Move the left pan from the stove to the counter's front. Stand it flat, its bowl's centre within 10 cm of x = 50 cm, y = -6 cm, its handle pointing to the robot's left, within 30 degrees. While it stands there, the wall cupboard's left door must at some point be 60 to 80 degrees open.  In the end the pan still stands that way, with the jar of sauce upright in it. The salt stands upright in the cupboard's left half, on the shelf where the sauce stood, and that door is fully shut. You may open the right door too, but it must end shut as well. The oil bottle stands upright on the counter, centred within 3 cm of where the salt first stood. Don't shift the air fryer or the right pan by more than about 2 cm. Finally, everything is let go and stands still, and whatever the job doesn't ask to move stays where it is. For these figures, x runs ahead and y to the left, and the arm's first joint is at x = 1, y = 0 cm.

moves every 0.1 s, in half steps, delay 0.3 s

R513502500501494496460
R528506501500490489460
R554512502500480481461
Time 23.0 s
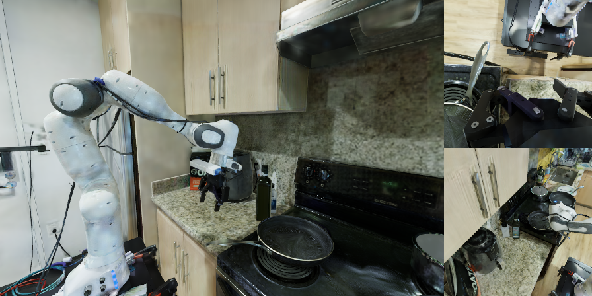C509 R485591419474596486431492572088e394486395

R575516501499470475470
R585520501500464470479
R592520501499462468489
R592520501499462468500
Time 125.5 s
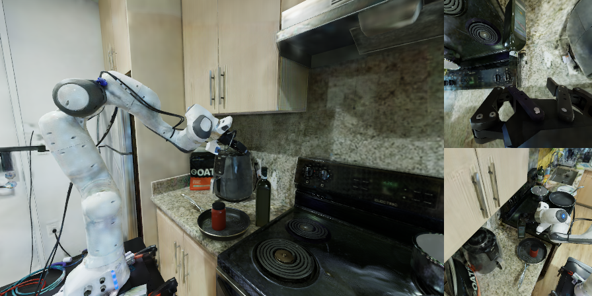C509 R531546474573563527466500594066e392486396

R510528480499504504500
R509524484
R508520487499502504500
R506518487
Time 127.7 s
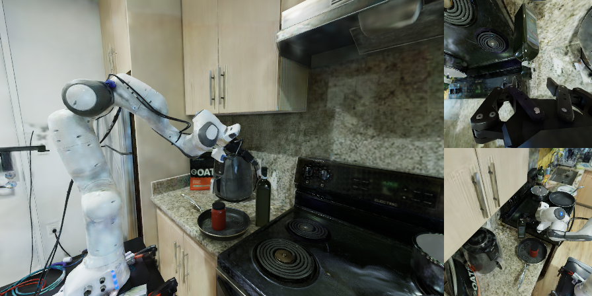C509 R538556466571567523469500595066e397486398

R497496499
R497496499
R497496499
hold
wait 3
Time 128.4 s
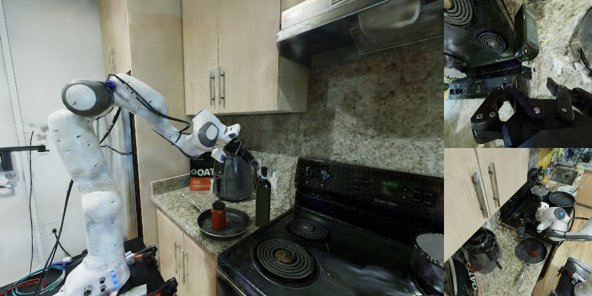C509 R538555466571567523469500595066e397486398

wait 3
R517516505
R533530509
R555550516500502500500
R574560522
R585562524
R581550524
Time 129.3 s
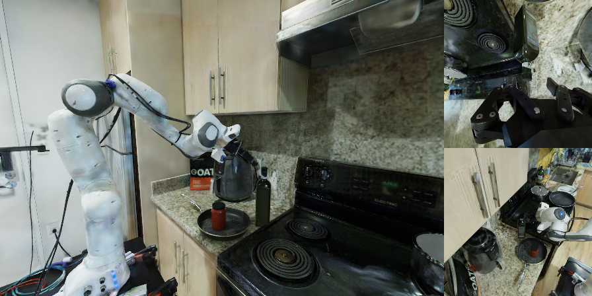C509 R538557466570568523469500595066e398486399

R576540522
R567532520
R559526517
R554522514
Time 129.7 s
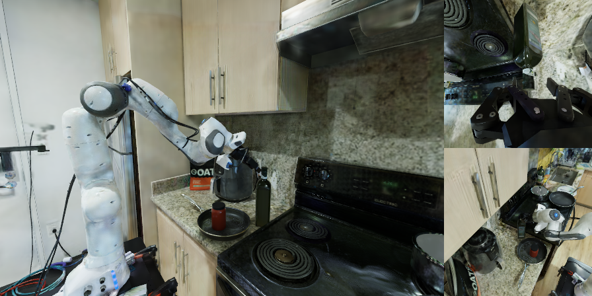C509 R544565468569568523469500595066e406487404

R549520512
R545518512
R543516512
R542516510
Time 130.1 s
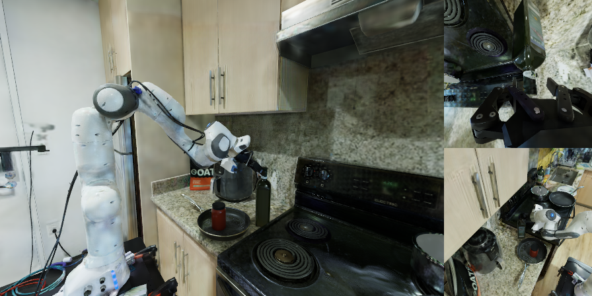C509 R549569470570568522469500595066e411488408

R540516511
R538514510
R532510507
R528506507
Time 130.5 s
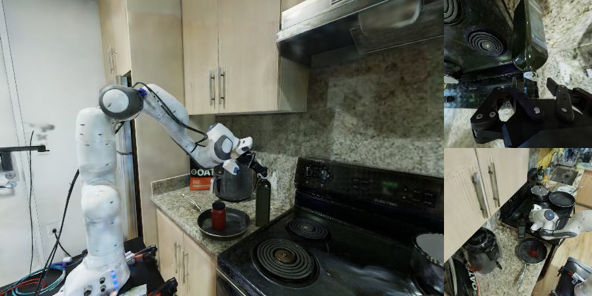C509 R552571471570568522470500595066e414489410

R525504506
R524504506
R524504506
R521506505
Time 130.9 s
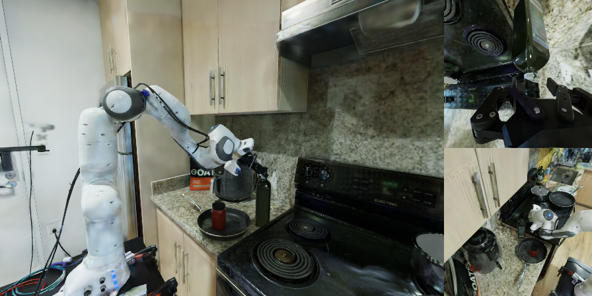C509 R553572471570568522470500595066e416490411

R517504505
R508502504
R501500504
R497498503
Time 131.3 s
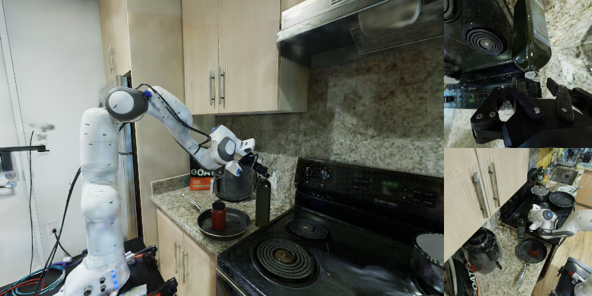C509 R555573471571567522470500595066e417491412

R496496501
R496498499
R495498498
R495498498
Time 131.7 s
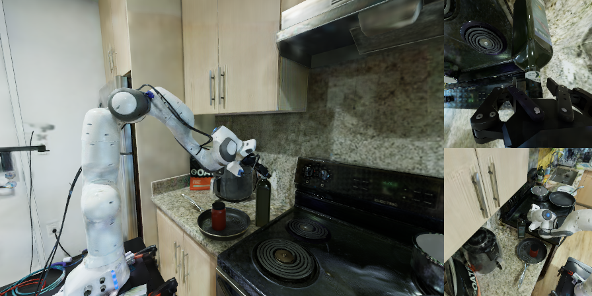C509 R557573472571567522470500595066e419491413

R495498498
R495498498
R495498498
R495498498
R495498498500500500460
R495500498498500501460
R495500498498500501460
R495502498498500501460
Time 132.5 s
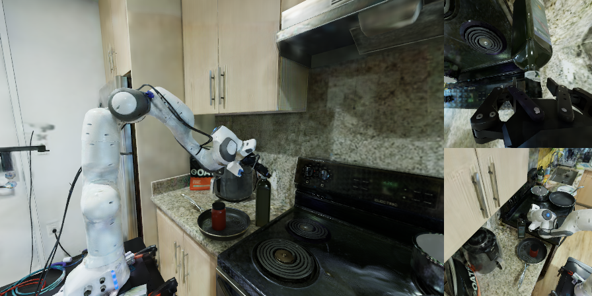C509 R557573472571567522470500595065e419491413

R495504498498500501460
R495504498498500501464
R497504497498502501470
R497504497500502500471
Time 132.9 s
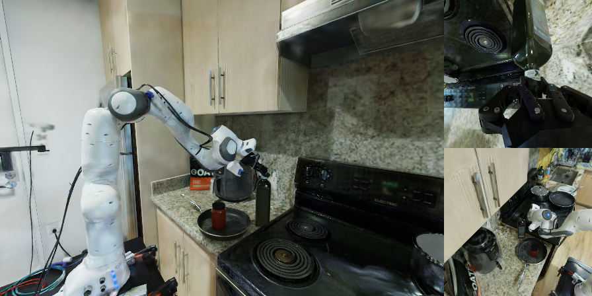C509 R557572472571567522470500595033e419491413

R497504497501502502471
R499504496
R499504498
R499504498
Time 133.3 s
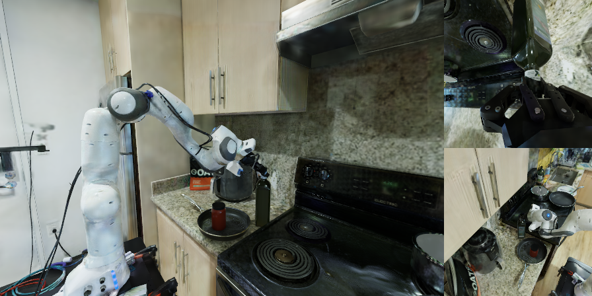C509 R556572472571566522470500595030e418491413

R498504501
R498484501
R498464501
R503434509498498501490
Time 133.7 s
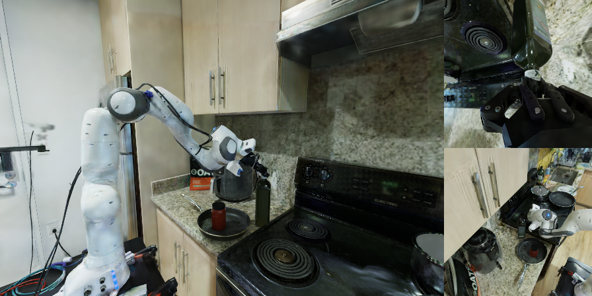C509 R556572472571567522471500596029e418491413

R507402519
R523396547500490494490
R543390572502486489490
R553394570505486485490
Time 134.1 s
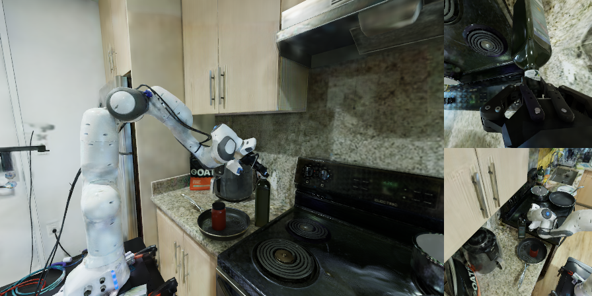C509 R555572472569570520472500596029e417490413

R570404581507486483490
R581416590505486483490
R584424586505488483490
R592426595505486483490
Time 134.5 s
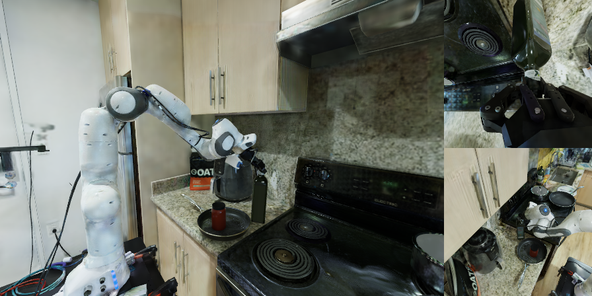C509 R554568478565572523467500594029e416490413

R595426600507486483490
R592424590507486483490
R595424593507486483490
R598424594507486485490
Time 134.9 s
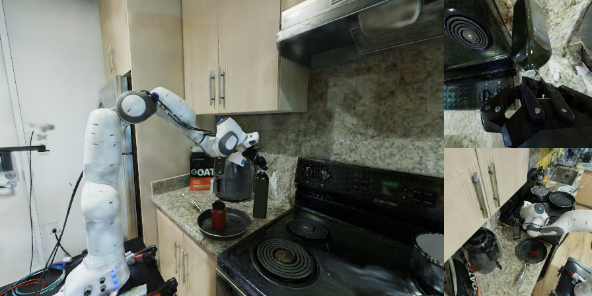C509 R558568488563573526461500592029e421493418

R591424582507488485490
R588430574509490484490
R586438567509492484490
R579450554509494484490
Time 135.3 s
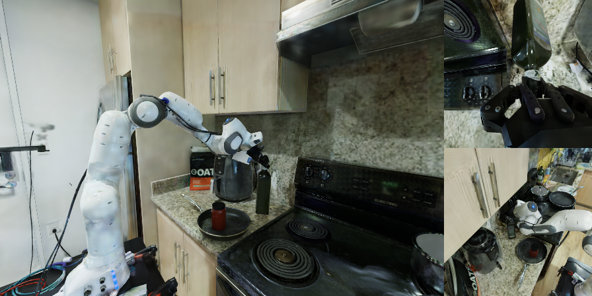C509 R564568500561573530455500589029e428497423

R573458544509496484490
R565468532509498484490
R558470524509498484490
R554460519509498484490
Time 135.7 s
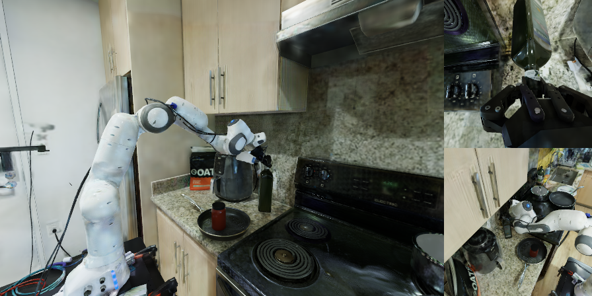C509 R568570507560573533452500588029e434501427

R545472513509500484490
R540480511510500486490
R537486508508500487490
R534486507508500487490
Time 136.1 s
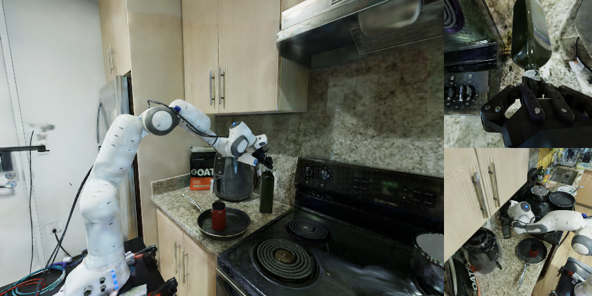C509 R571572509560572533451500587029e436504428

R531492504507500489490
R525496499507500489490
R522500496505500490490
R519504495505500490490
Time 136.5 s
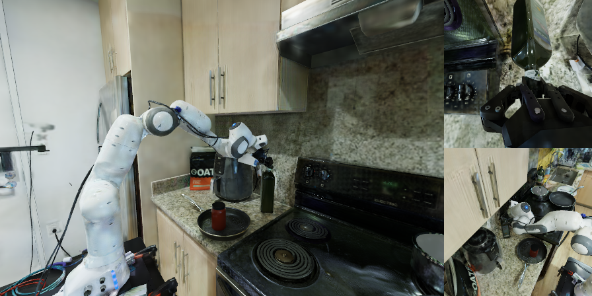C509 R571572510562571534451500587029e437504429

R517508494505500492490
R515508495504500492490
R515506495502500495490
R515506495
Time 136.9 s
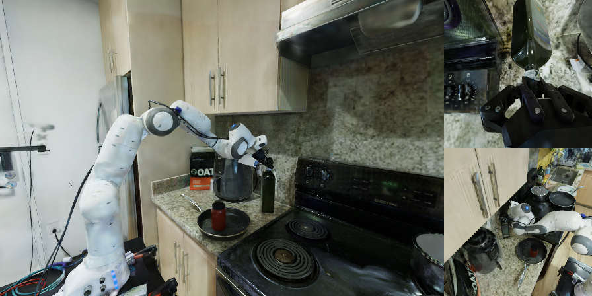C509 R571572510563569535451500587029e437504429

R515506495
R515506495
R515506495
R515506495
R513506495
R512506498
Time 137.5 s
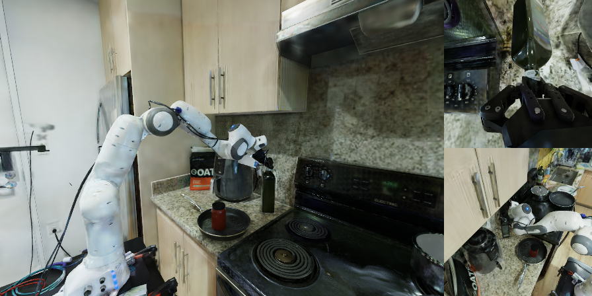C509 R572572510563569536451500587029e437504429

R510506498
R506508500
R504508501
R503508501
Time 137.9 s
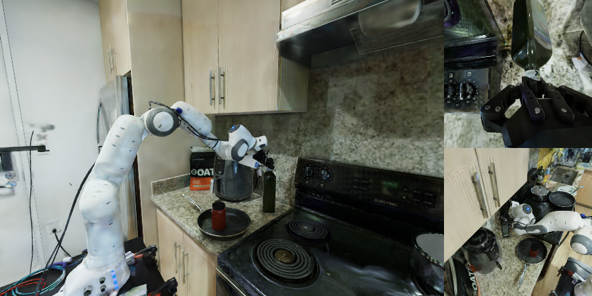C509 R573572509564567536451500587029e437505429

R503508501
R503508501
R503508501
R503508501
R503508501
R503508501
R503508501
R503508501498500501540
R501508502498500501540
R501508502498500501540
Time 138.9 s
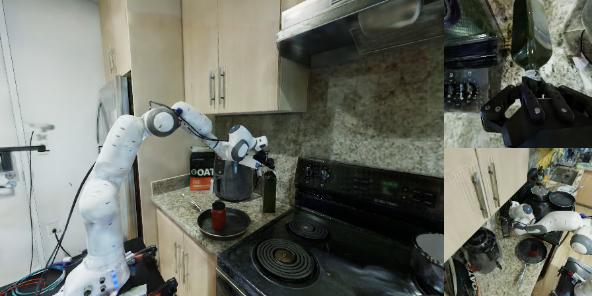C509 R573572509565567537451500587029e438505428

R501496502500500500533
R498478505501500497524
R498470505503500497515
R471468489503500497507
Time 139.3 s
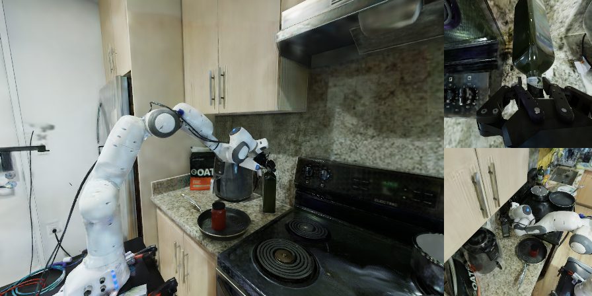C509 R573576508564568536451500587050e439506429

R442470474
R433480469
R417480458
R408478450
